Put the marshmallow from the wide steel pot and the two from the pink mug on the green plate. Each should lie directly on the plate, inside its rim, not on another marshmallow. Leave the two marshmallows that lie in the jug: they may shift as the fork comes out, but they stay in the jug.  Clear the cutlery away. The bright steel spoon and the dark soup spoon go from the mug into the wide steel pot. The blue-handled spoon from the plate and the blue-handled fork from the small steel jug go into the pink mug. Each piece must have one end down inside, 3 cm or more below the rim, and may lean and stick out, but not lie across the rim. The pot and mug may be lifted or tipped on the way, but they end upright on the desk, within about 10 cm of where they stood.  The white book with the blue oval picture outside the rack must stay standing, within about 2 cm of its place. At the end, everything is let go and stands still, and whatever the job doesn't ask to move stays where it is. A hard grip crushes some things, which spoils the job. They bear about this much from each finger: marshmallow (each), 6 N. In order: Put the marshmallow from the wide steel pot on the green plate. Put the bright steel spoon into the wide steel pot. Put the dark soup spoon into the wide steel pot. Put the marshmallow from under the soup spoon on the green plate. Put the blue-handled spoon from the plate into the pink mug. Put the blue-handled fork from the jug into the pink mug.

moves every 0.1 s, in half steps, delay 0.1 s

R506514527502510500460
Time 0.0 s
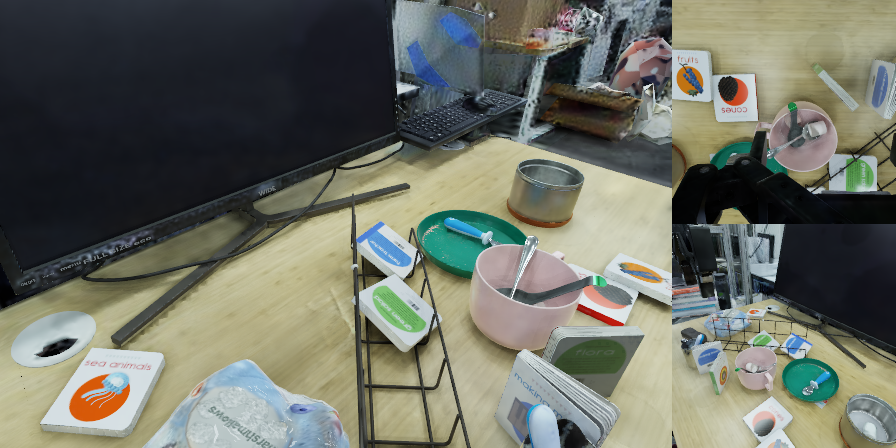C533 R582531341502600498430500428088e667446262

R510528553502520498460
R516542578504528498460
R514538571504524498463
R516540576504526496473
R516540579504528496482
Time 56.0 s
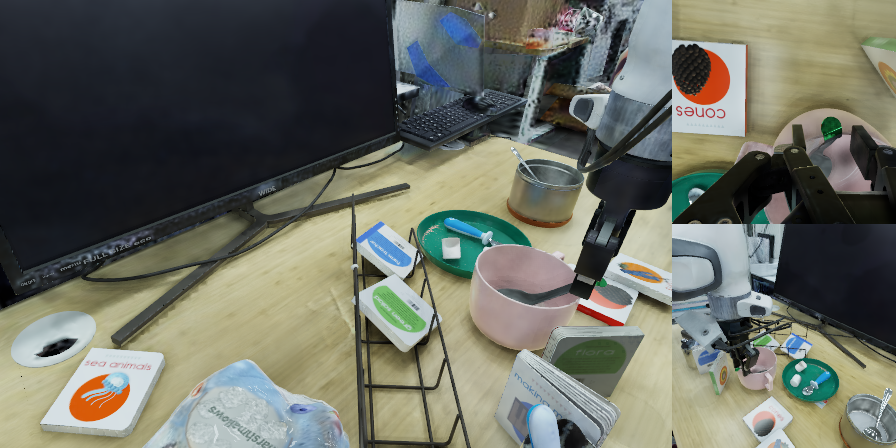C533 R576586353500600500438500421029e637444290

R500500498500500500471
R502500498500500500480
R502500498500500500485
R502500498500500500485
R500500498500500500485
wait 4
R504470496
R506442494
R506394494
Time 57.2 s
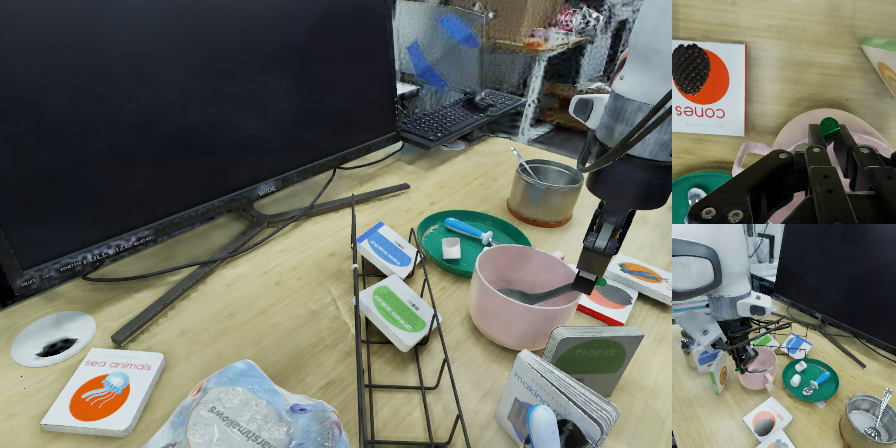C533 R576585353500600500438500421015e639443288

R506354496
R509338507
R517336515502502500490
R533380541
R547424564500504498490
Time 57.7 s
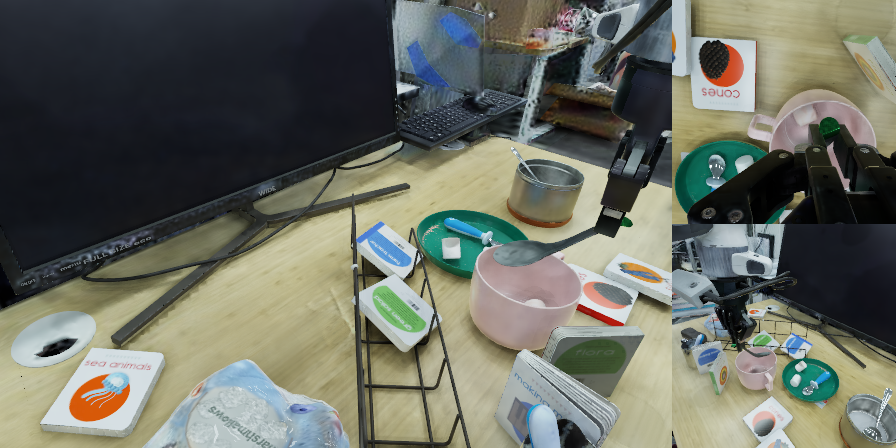C533 R576561354500600500438500422015e648442278

R554462579498506498490
R557486589496506496490
R557494595496504494490
R554498599497504492490
R542498580499502492490
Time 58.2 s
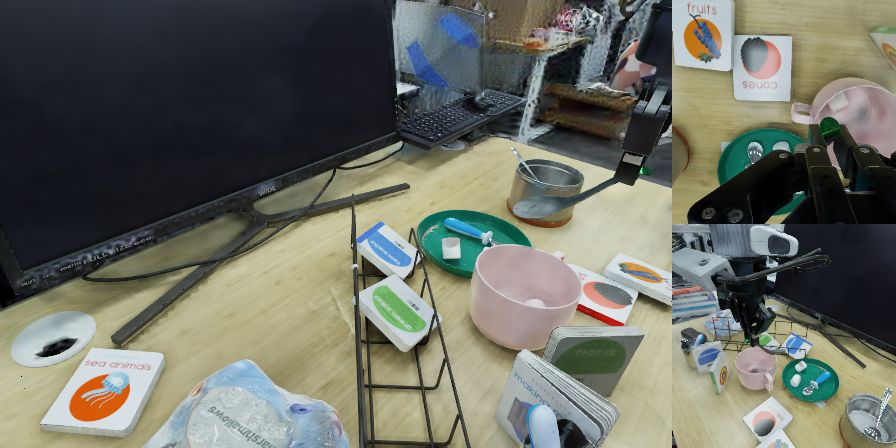C533 R585556368498600499434498425015e649442279

R540498579499502492490
R544496584499502492490
R551496592499504492490
R544496580499502492490
R546496582499502492490
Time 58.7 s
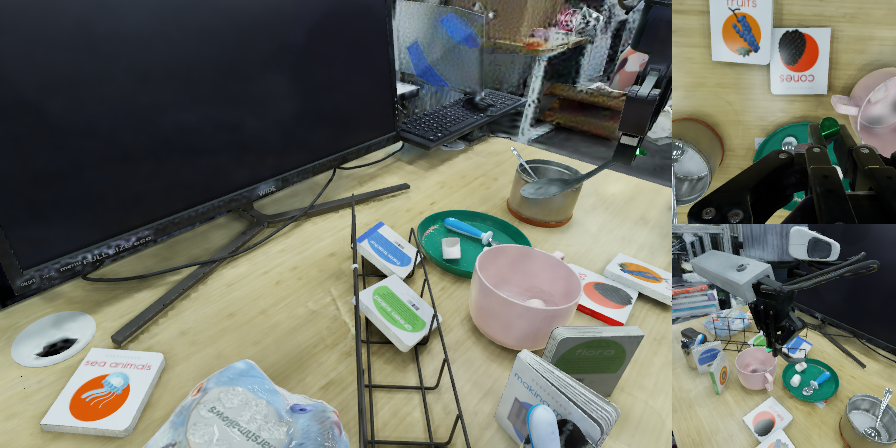C533 R591556379499600498432498426014e646442285

R545496586497502492490
R551496594497504492490
R544496580499502492490
R546498582499502492490
R546498584497502492490
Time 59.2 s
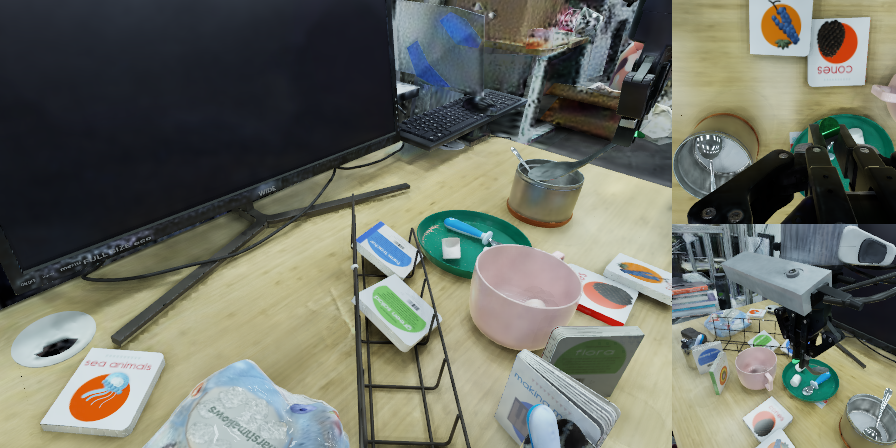C533 R598556393500600498430498428014e643443294

R549496590497504492490
R544496580497504492490
R540498573496502494490
R533498563496502494490
R530498557498502494490
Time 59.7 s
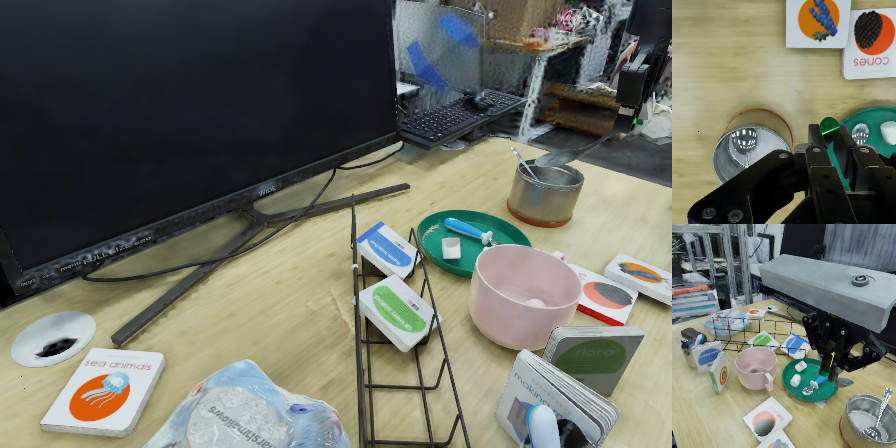C533 R605556404502600497429499430014e640445301

R526496550
R523496544
R521496538
R519496534496502496490
R520496532
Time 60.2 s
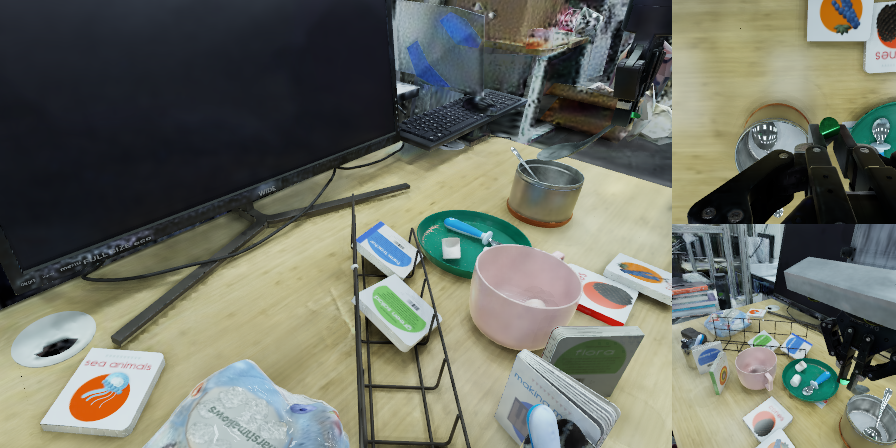C533 R608556411503600497428500430014e638447305

R518496529
R518496529
R516496525
R513496519
R511496515
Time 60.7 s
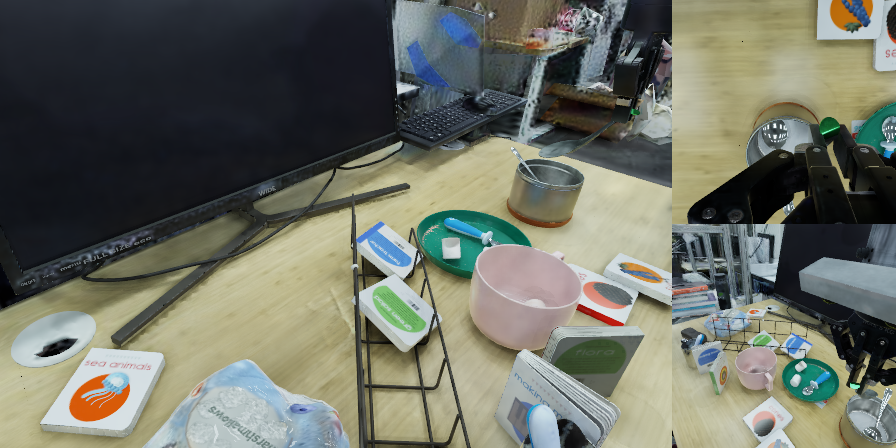C533 R610556415504600496428500431014e637448308

R509496511
R507496511
R509496511
R507496509
R506498506
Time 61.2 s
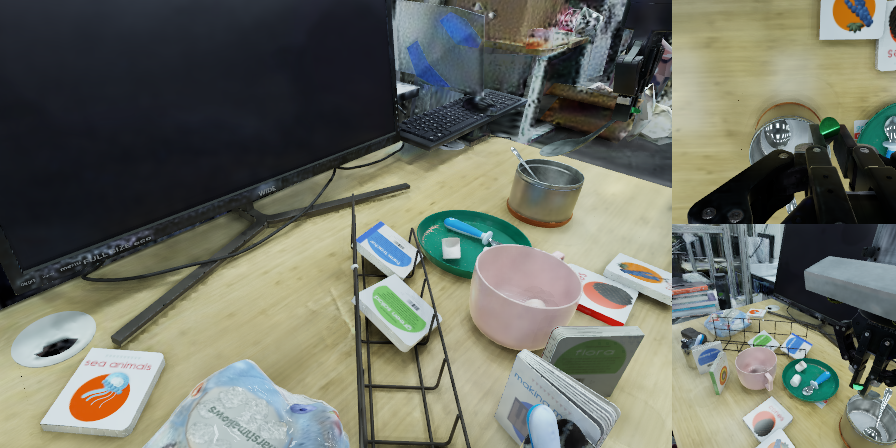C533 R610555415504600496428500431014e637448309

hold
hold
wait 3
R496528500
R492558503
R487584507
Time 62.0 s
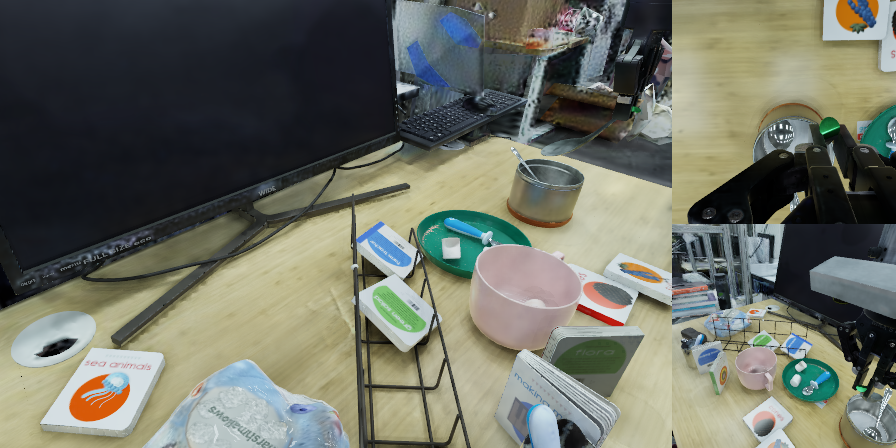C533 R611557416505600494428500431014e636449311

R485594511
R485588511
R485574509
R487558509
R487544507506500502490
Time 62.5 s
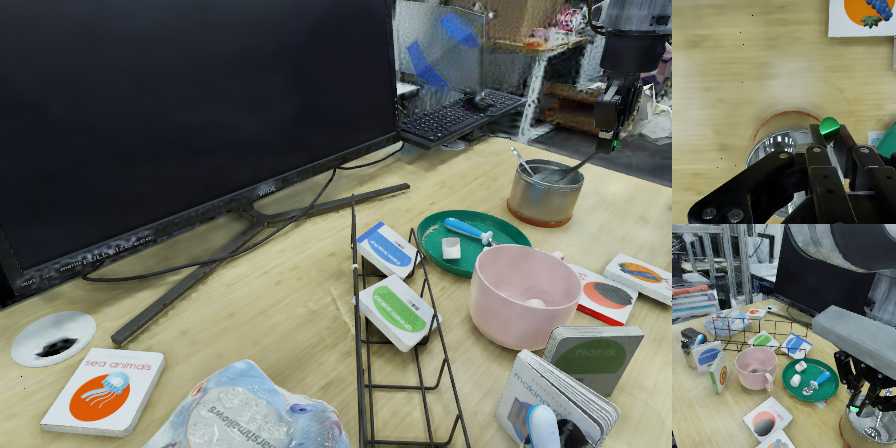C533 R610572418506600493428499431014e633453317

R488536505506500502490
R490526503506500502490
R490524503506500502490
R490522503506500502490
R490524503506500504490
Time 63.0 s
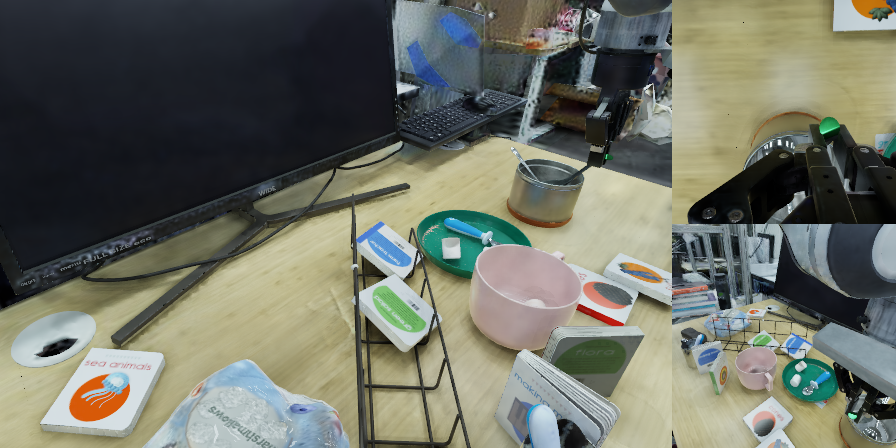C533 R609576418506600493428499431014e631455320

R490526501506500504490
R490524501
R492518501
R494512500
R494508500
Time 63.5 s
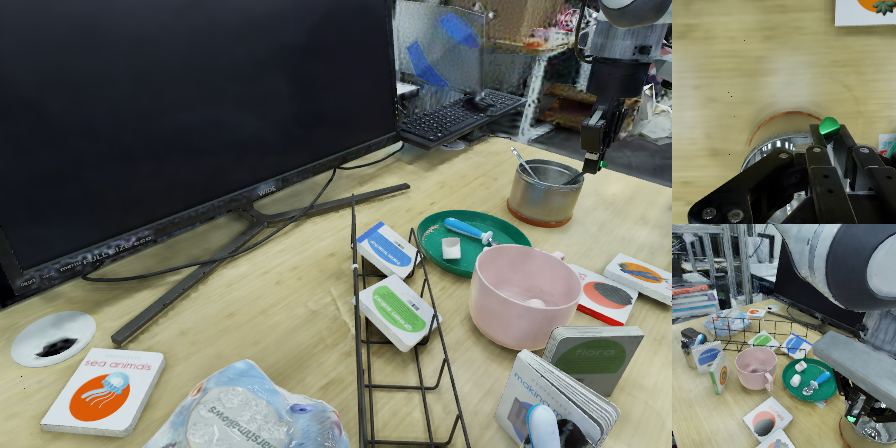C533 R608579419505600493427499431014e630456321

R494506500
R494504500
R496504498
R498502496
R500500496
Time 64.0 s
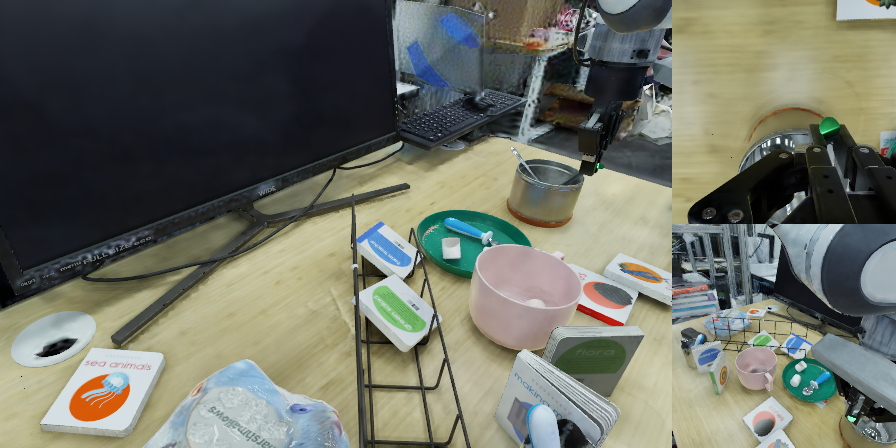C533 R608580419504600495428500431014e630456321

R500496496
R502494496
R502492496
R502494496
R500496498
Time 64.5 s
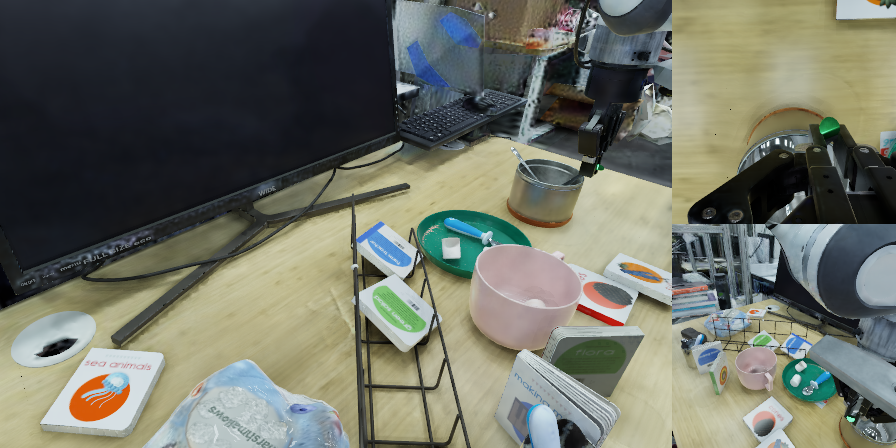C533 R608580419504600496427500431014e630456321

hold
hold
hold
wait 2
R502500500498500498517
R502500500498500498517
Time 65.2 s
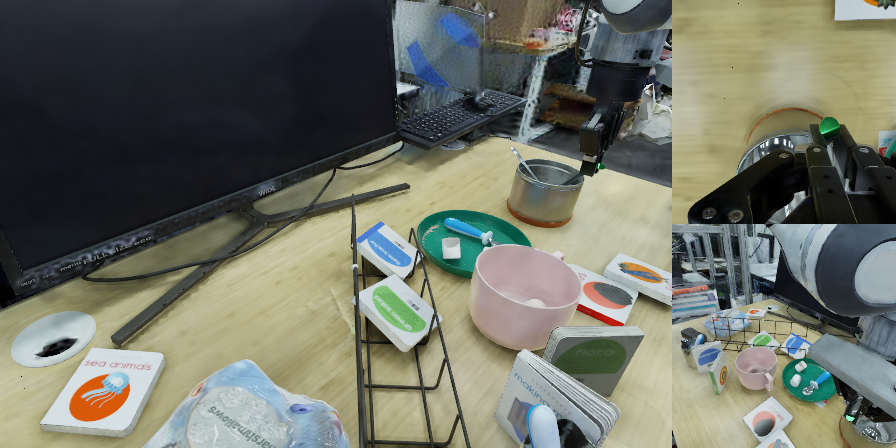C533 R608580419504600496427500431014e631455321

R502500500498500498517
R502500500498500498509
hold
hold
hold
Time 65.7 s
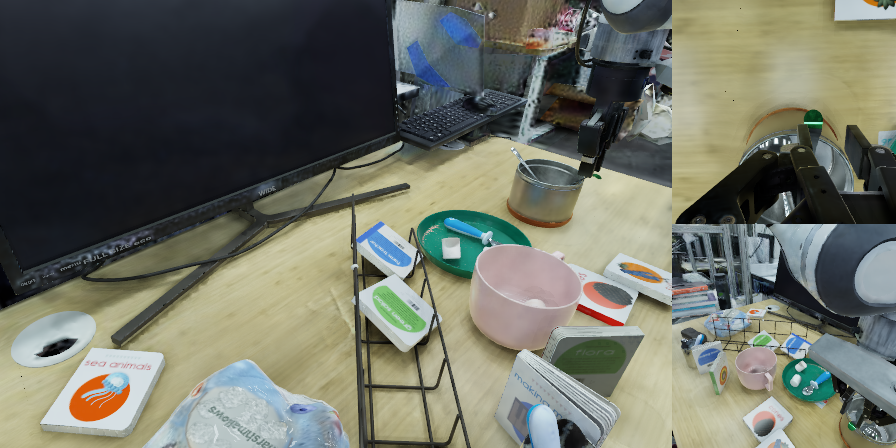C533 R608580419504600496427500431031e631455321

hold
hold
R500500504
R500500504
R500502504
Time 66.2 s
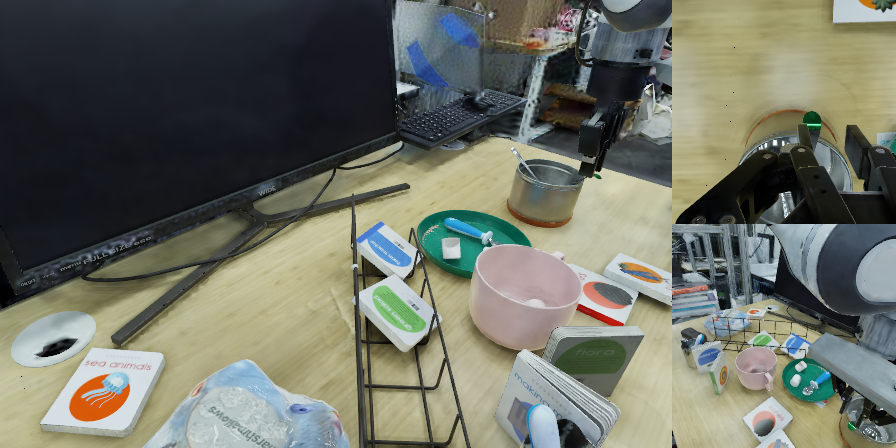C533 R608580418504600495428499431031e631455321

hold
R500504502
R500504502
hold
hold
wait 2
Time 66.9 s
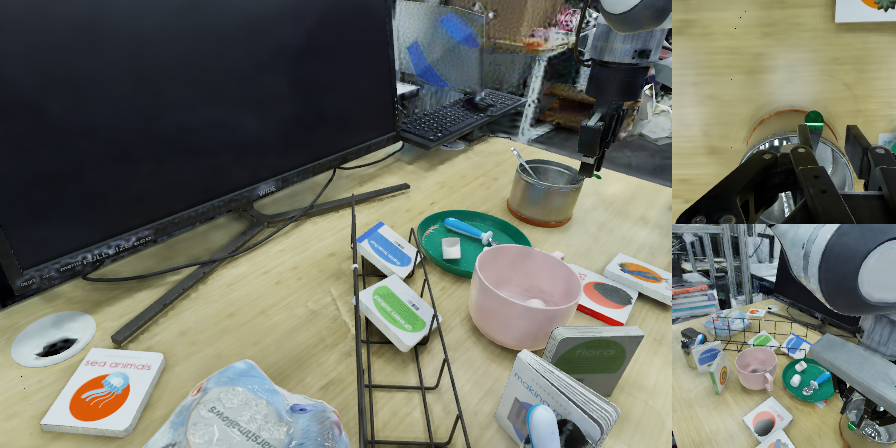C533 R608580419504600495428500431031e631455321

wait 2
R496460496
R495422492500498500500
R477420466500490498500
R463430441500484498500
R463456437500486498500
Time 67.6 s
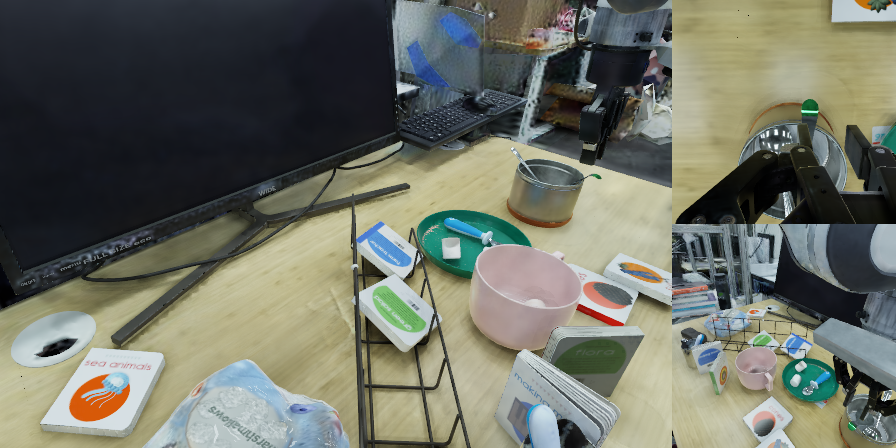C533 R606573419506600495429500429031e631454319

R458486422498484498500
R459504412496482496500
R457512406496478496500
R454514402496476496500
R452512402498476496500
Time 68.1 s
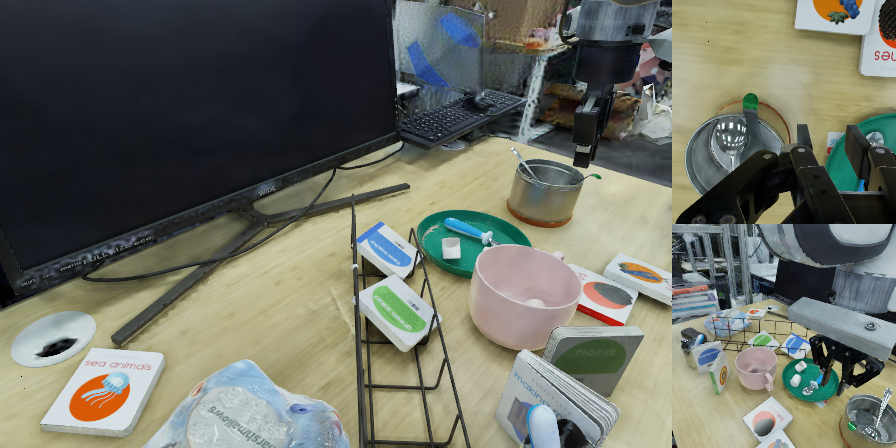C533 R597572407510599494438501422031e631451313

R451508404500476496500
R451508406500476496500
R451508406500476498500
R453510410500478498500
R453512410500476498500
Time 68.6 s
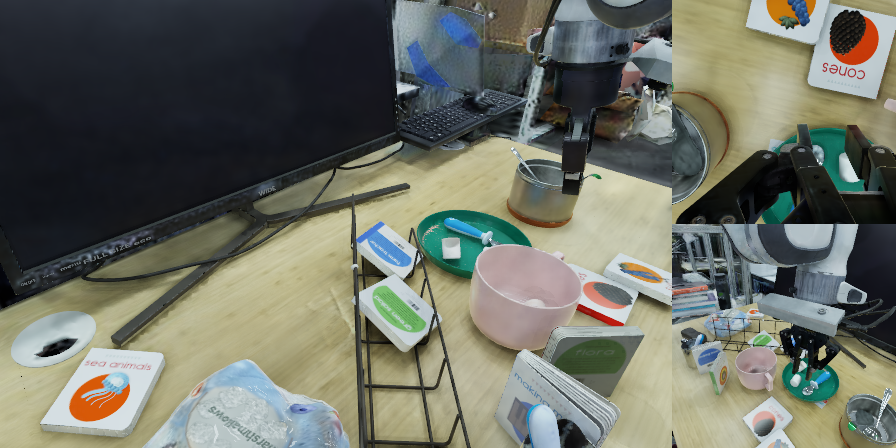C533 R585575391516598493452501412031e629450308

R453512410500476498500
R453512412500476498500
R453512412500476498500
R453512412500476498500
R456510416502478498500
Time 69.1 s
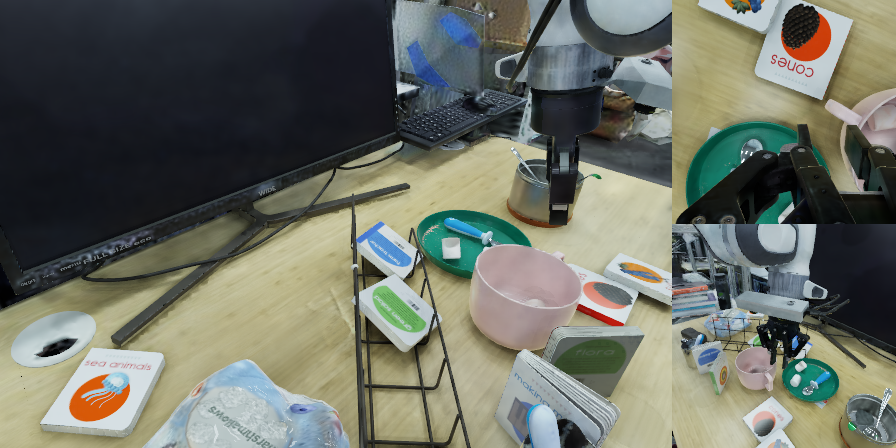C533 R576578378521598493464501407031e627449305

R471506436502484500500
R478504446502486500500
R484502455502488502500
R485502457502488502500
R487502459502490502500
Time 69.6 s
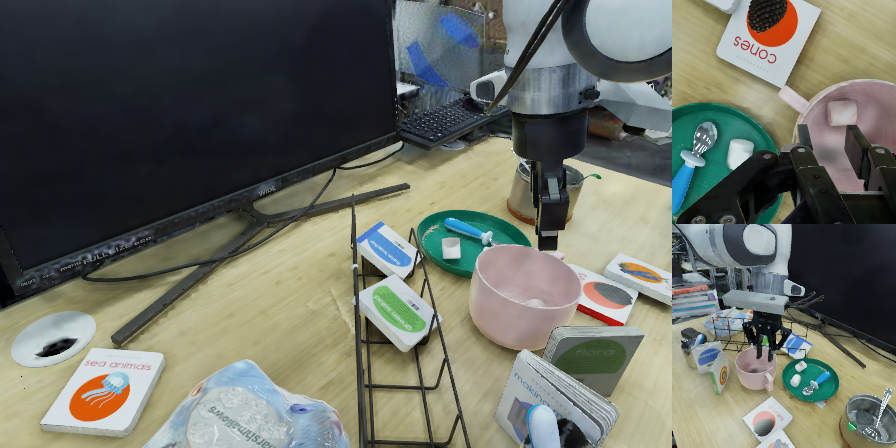C533 R568580367524597495474501403031e625449302

R489500463502490502500
R491500467502492502500
R494500471502494502500
R494500471502494502500
R496500472500494502500
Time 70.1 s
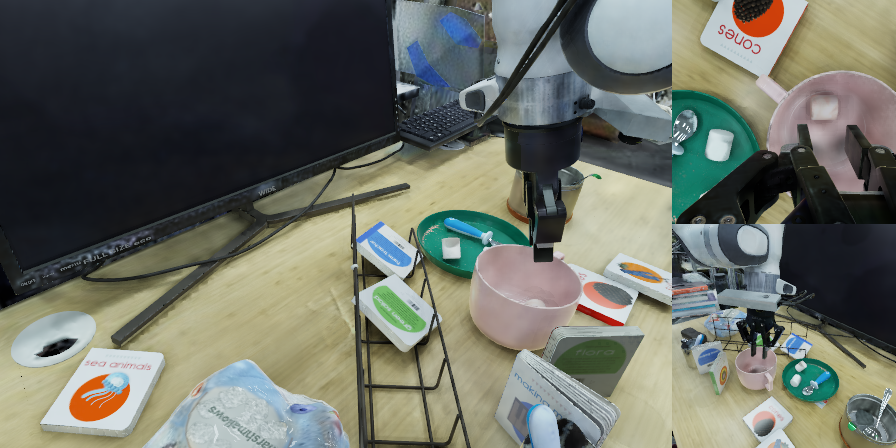C533 R565581363525597496478501402031e624449302

R496500474500494502500
R500500478
R501500482
R505500484
R505500486
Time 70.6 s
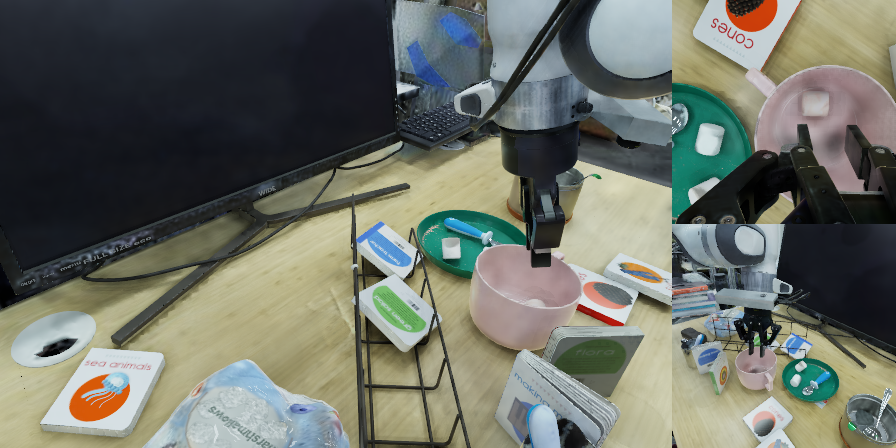C533 R564581361525597496480501402031e624449301

R505500486
R505498486
R505498488
R505496492
R502496496
R500496498
hold
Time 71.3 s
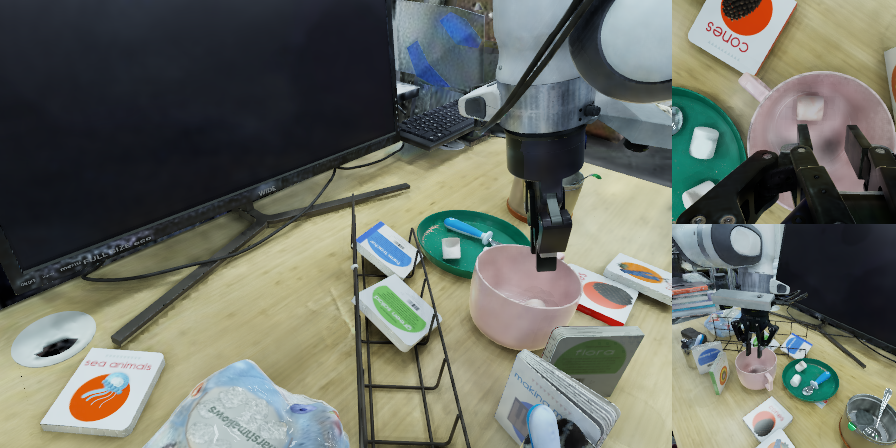C533 R565581359525597496481501402031e624448300

hold
hold
hold
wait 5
R504532502502498498500
R508558503502496494500
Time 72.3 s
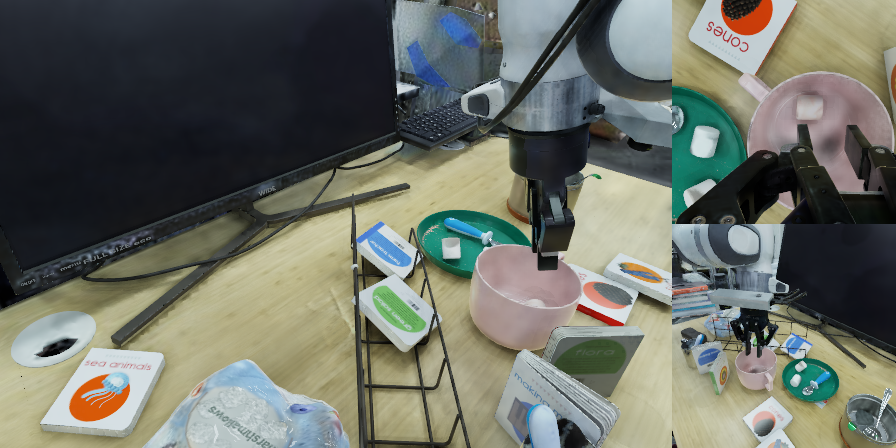C533 R565581359524597497481501402031e624448300

R510558503502496494500
R510568505502498494500
R508566507
R508562507
R508544507
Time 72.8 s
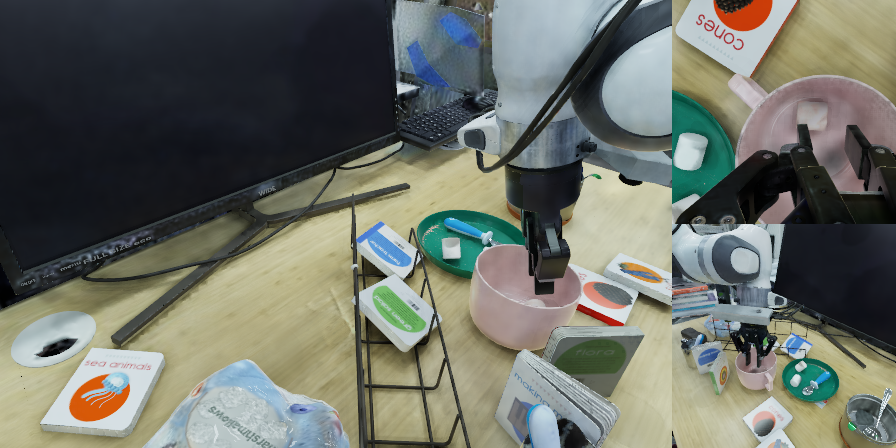C533 R566592359526597497484502401031e621451303

R507538509
R507532511
R507530511
R507528509
R507528509
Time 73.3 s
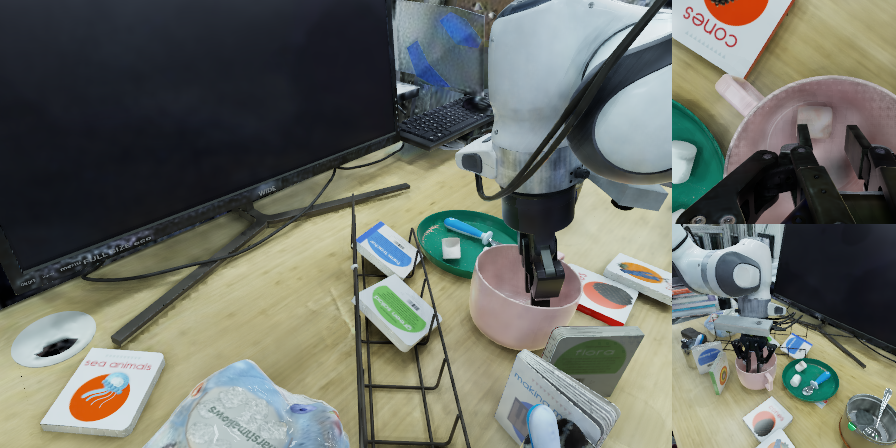C533 R567597359526597497484502401031e618452306

R507526509
R507526509
R507526509
R505520508
R505516508
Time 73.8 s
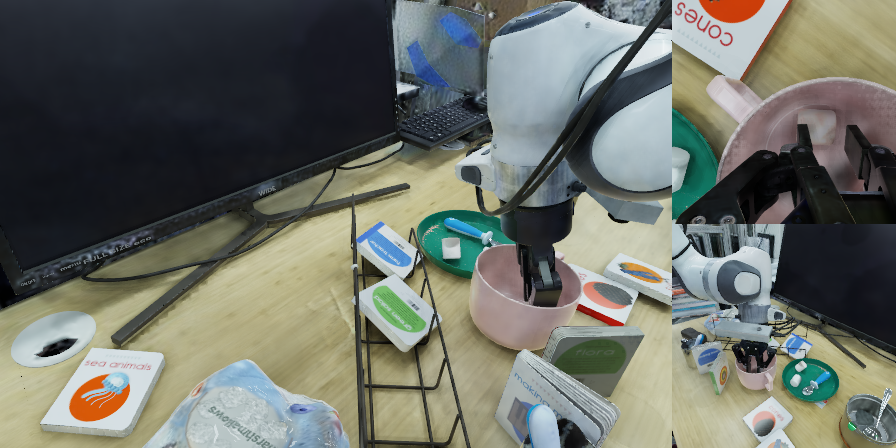C533 R567601359526597497484502401031e617454307

R505510508
R505508508
R505508508
R505508508
R504508506
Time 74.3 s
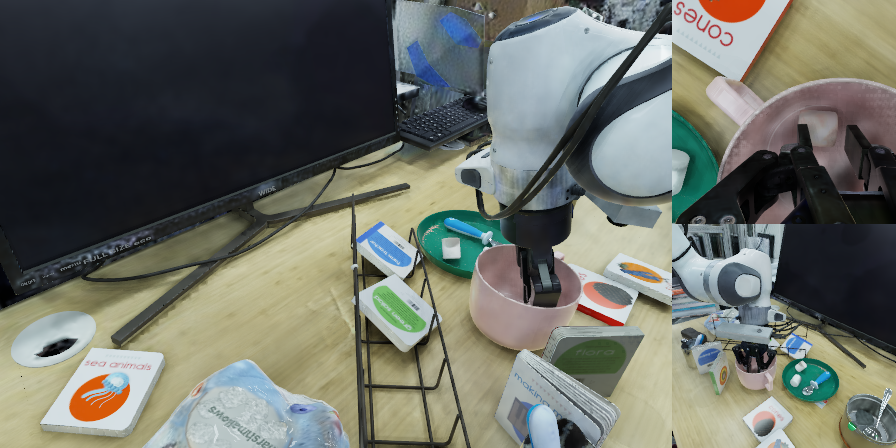C533 R568601359526597498483502401031e616454308

R502506504
R500502504
hold
hold
hold
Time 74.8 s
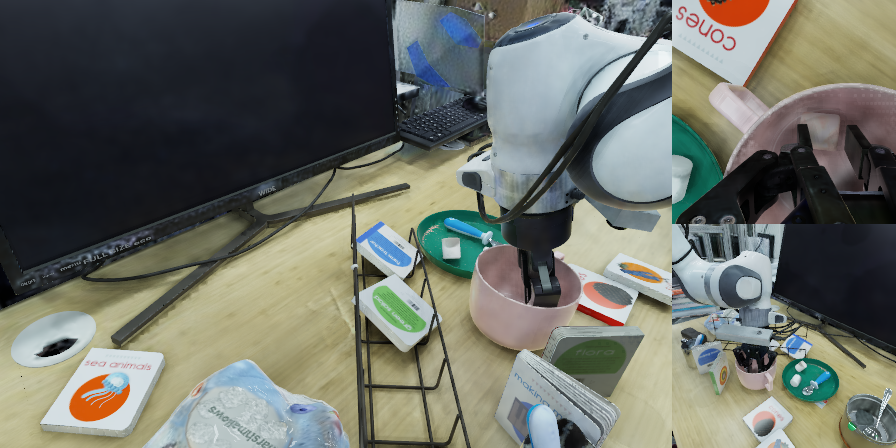C533 R568602360526596498482503402031e616455308

R496498502
hold
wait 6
R500486498
R498472498
R498472498
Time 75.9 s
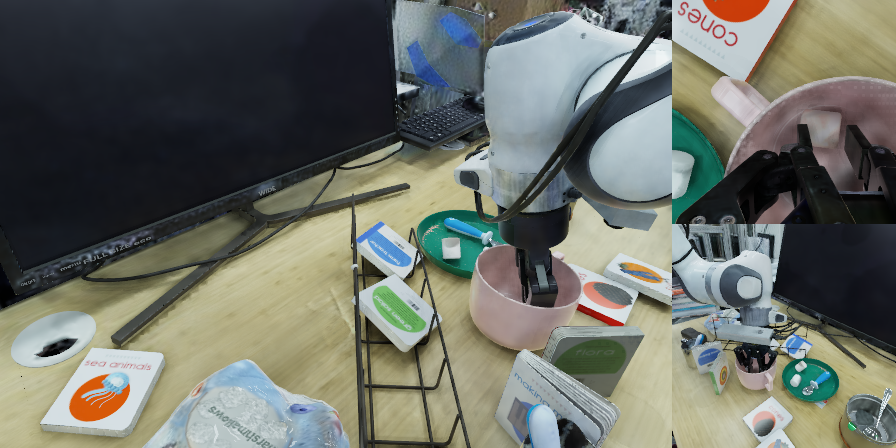C533 R567602360526596499483504402031e616455308

R500474496
R505478492
R507482491
R507484491
R505486492
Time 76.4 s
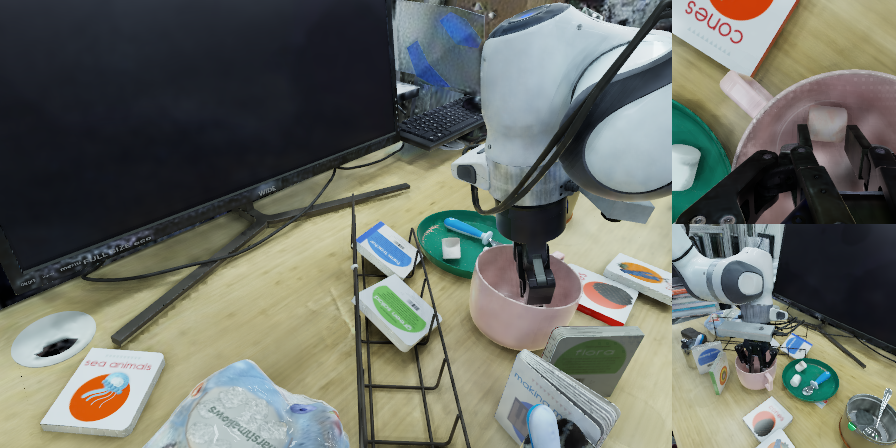C533 R567600361527596499483504402031e616454308

R505490492
R503494492
R503500490
R503502492
R500502494
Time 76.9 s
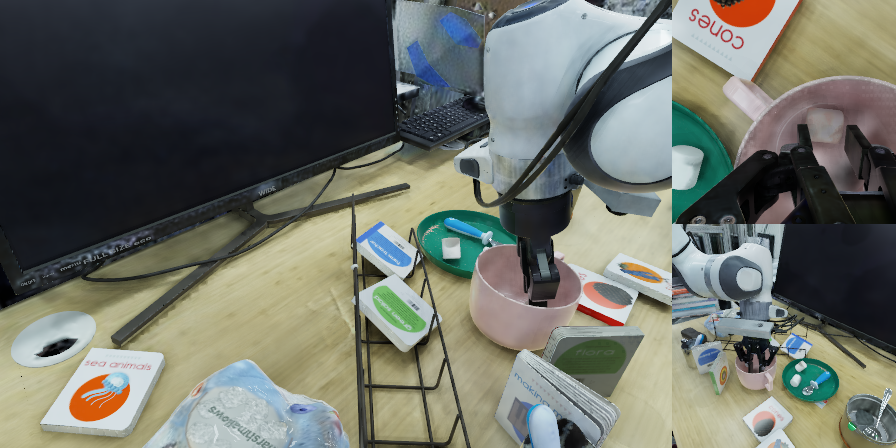C533 R567598360527596499482504402031e617453307

hold
hold
hold
hold
hold
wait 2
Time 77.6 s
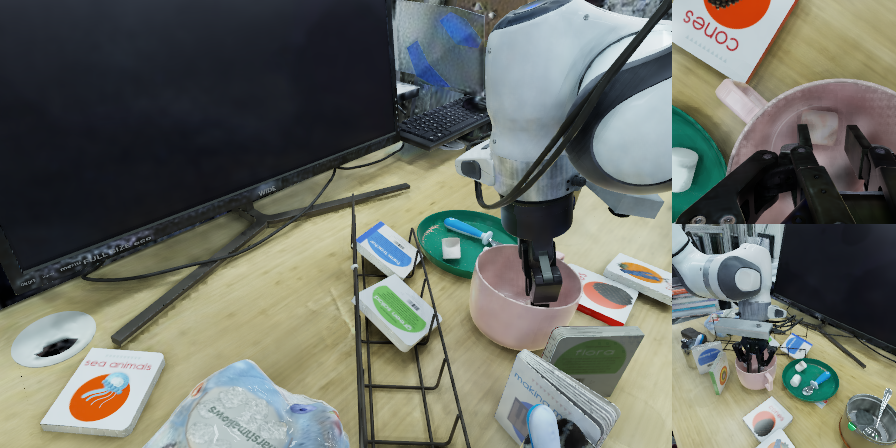C533 R567598359527596498482503402031e617453307

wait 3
R500508504502504500505
R500514506506510500505
R500514506506512500500
R502520504506510500500
R504526504504508498500
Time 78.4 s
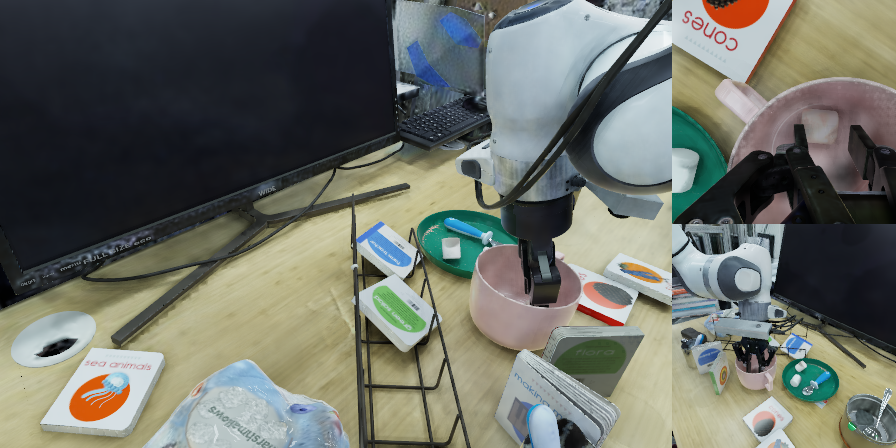C533 R567599359526596499480504402036e617453307

R506528504504506498500
R504526506504506498500
R502522506504504498500
R499518508
R499516508
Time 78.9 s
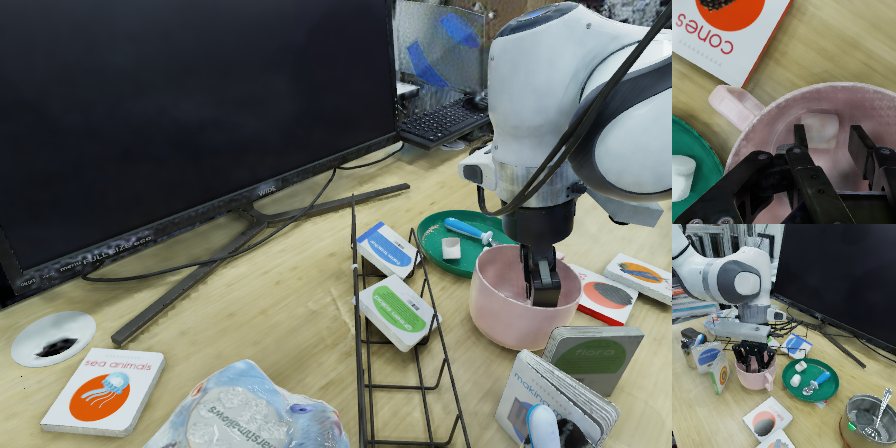C533 R568600359526596498479504402036e617454307

R499516508
R499516508
R500514506
R500510506
R498506504
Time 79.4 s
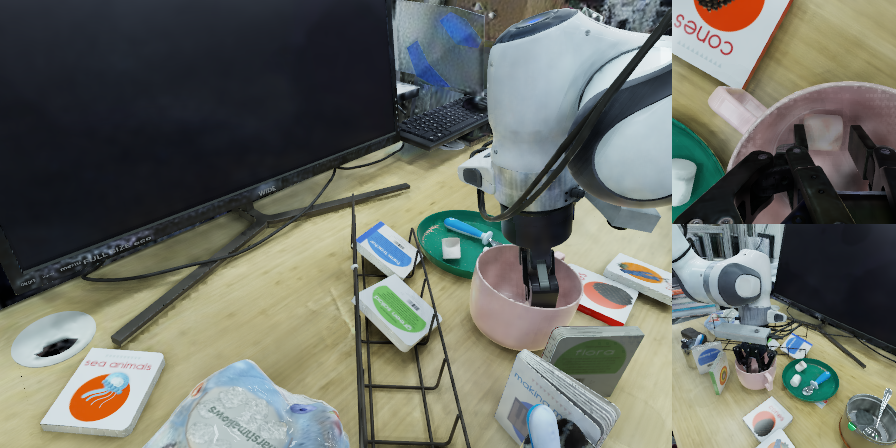C533 R568602360527596499478505403036e616454308

R498500504
R496498502
hold
hold
hold
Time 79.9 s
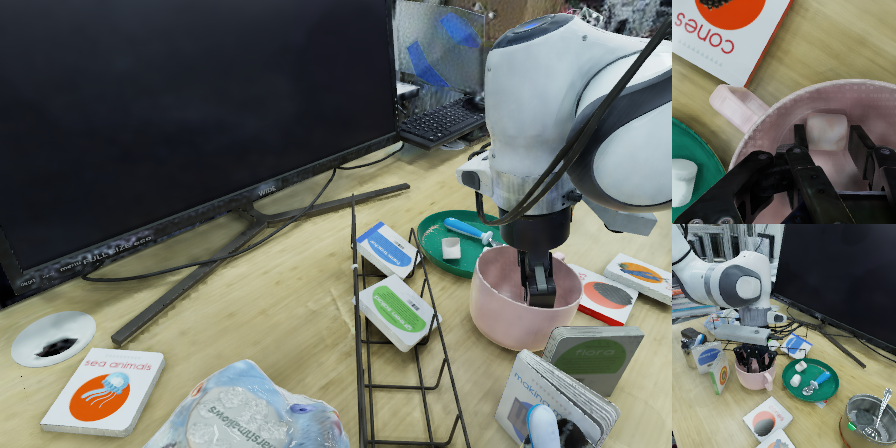C533 R568602360527596500478506403036e616455308

hold
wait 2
R502500500500502500487
R502500500500502500487
R502500500498500500490
hold
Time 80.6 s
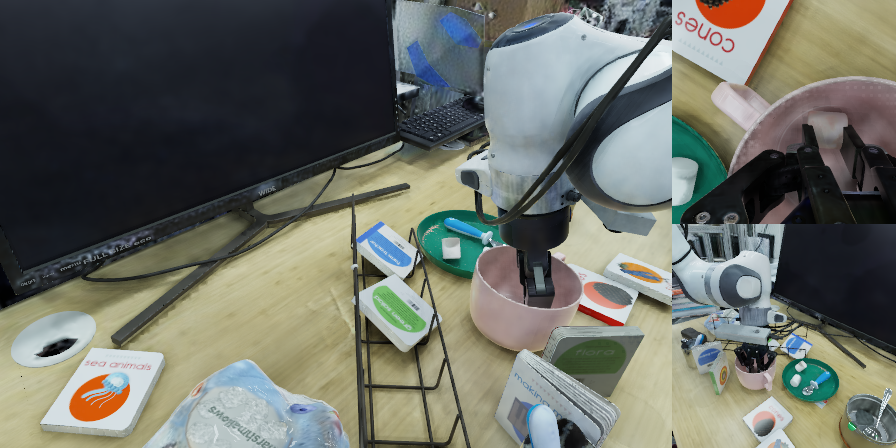C533 R568602360527596500478506403023e616455308

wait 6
R498476498
R496452500
R492416499
R490384497
R491354491
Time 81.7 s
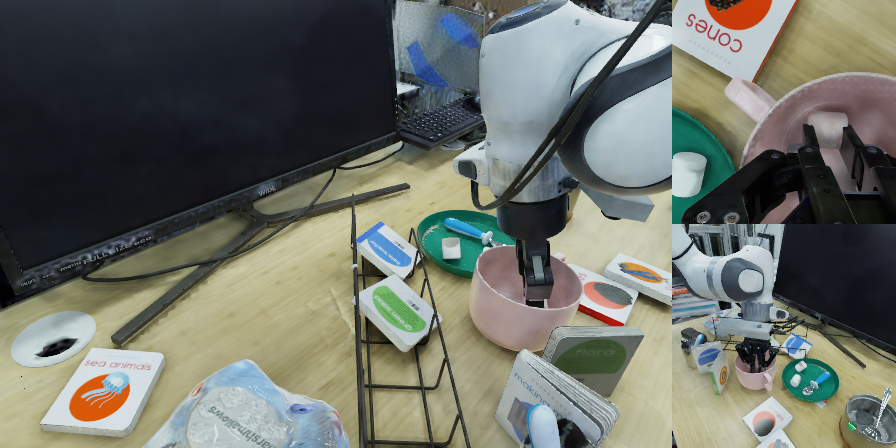C533 R567596361528596499478505403023e618453306

R493336489
R499376488
R503422486
R507466487
R507494487
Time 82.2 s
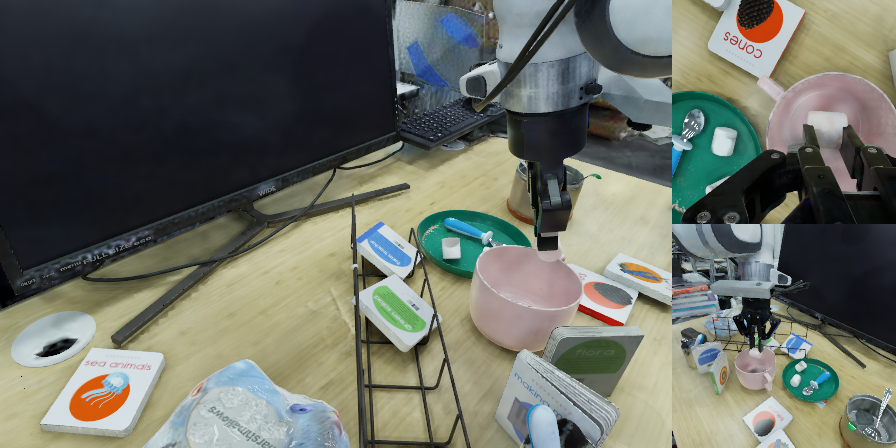C533 R565575362527596500478506403023e626448299

R507502487
R505502486
R505500488
R503498492
R502494496
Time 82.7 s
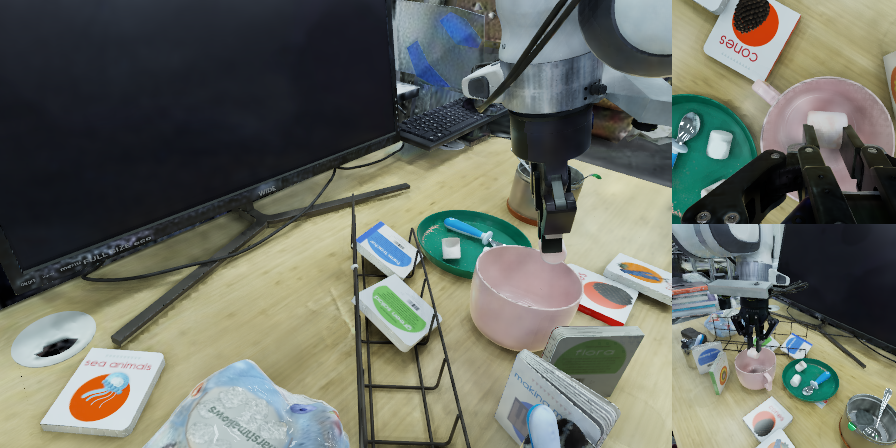C533 R566576360528596499478505403023e626447298

R502494500
R502494502
R500496502
hold
hold
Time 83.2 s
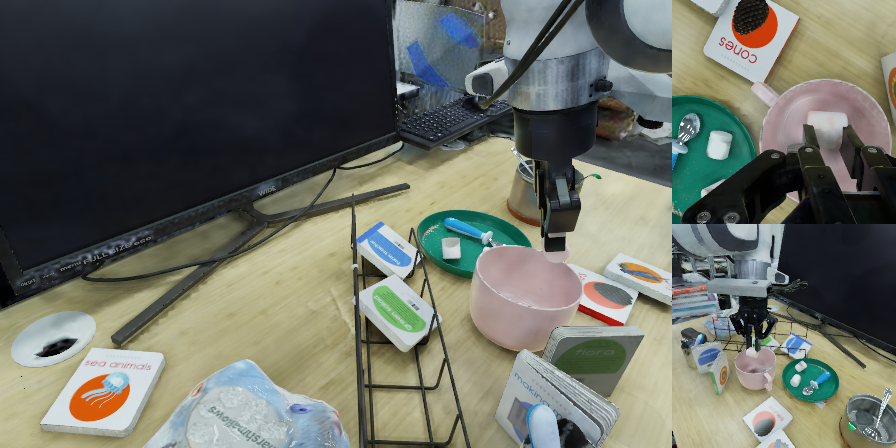C533 R566575360527596499478505403023e627447297

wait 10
R488506529500496504500
R477508556499492508500
R468510580499490512500
R460512595499488514500
R456514603497488514500
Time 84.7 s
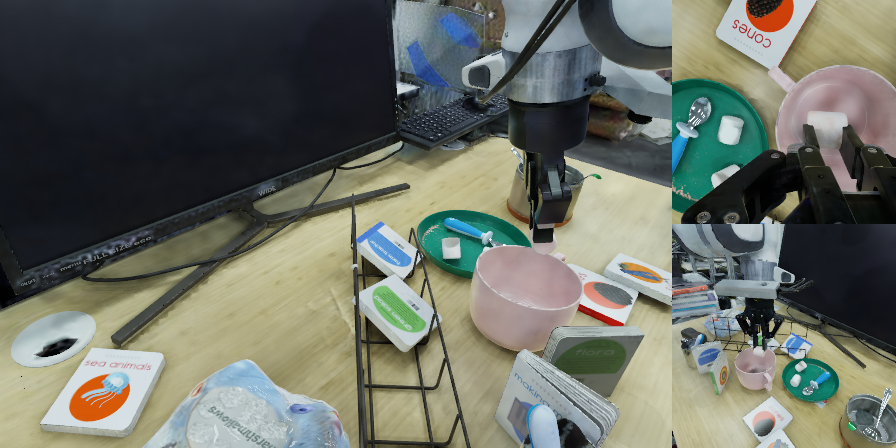C533 R563575368521598501482504402023e626448300

R454514603497486512500
R452516605497486512500
R450516604497486512500
R448516604497486512500
R450518604497486512500
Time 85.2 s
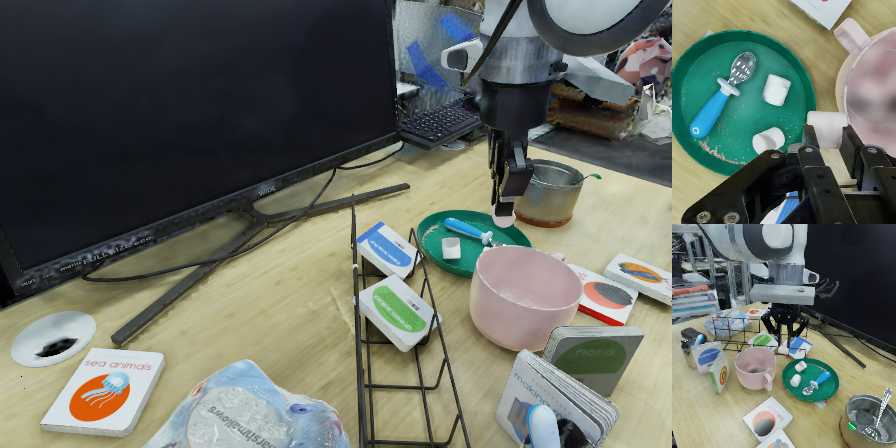C533 R556577385511599501490502400023e621453309

R449518606497486514500
R450520602499486512500
R450534598499486512500
R451548592497488512500
R458544569497490508500
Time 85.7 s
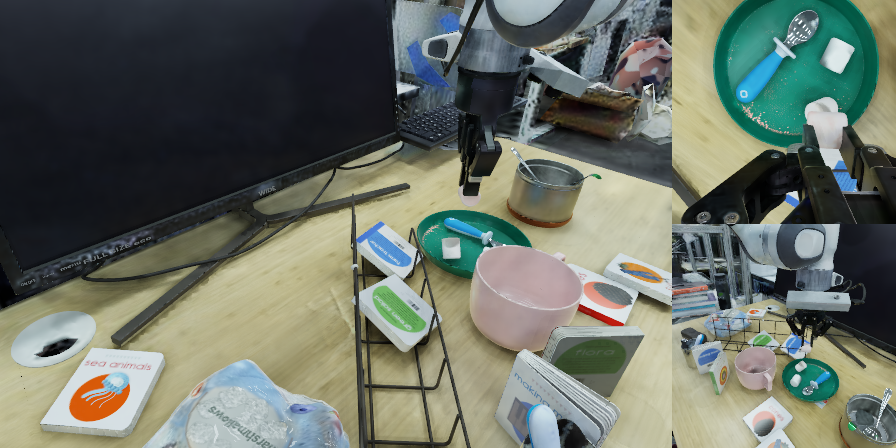C533 R550580401502600501498501400023e617459318

R466564551498494504500
R471572536500494502500
R474570524
R478566518
R483558515
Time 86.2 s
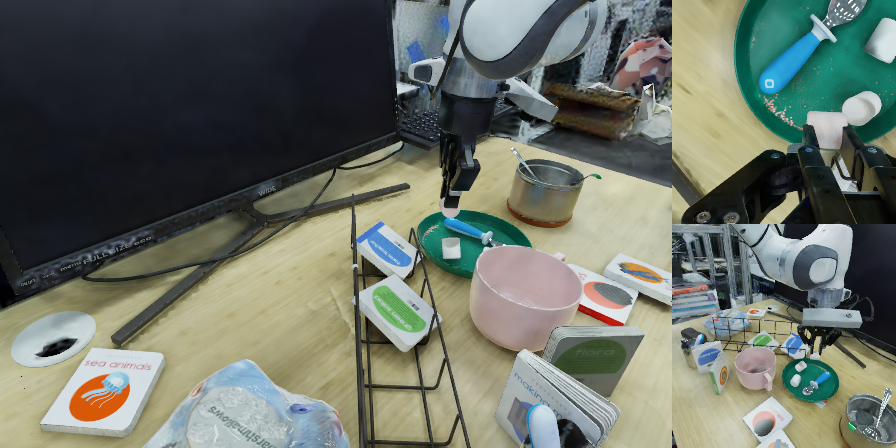C533 R547591407500600500501500400023e613466326

R485550513
R487542513
R487532511
R487526511
R487524509
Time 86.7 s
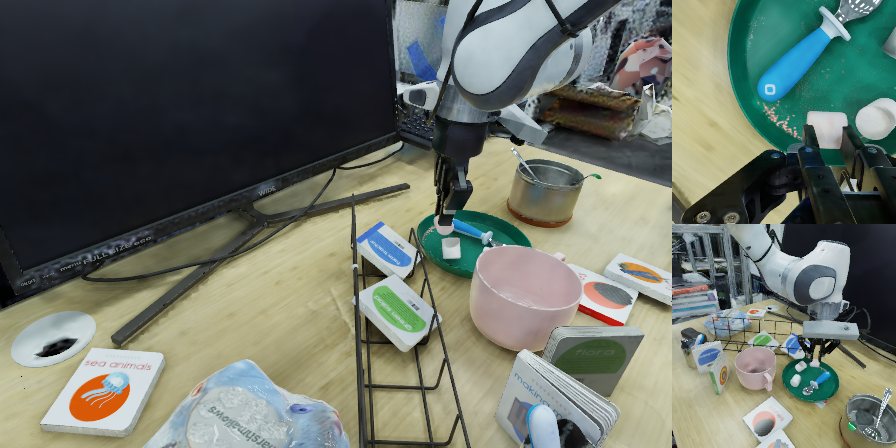C533 R547598408500600500501500400023e611470329

R489524509
R489526509
R489528509
R489522509
R489516507
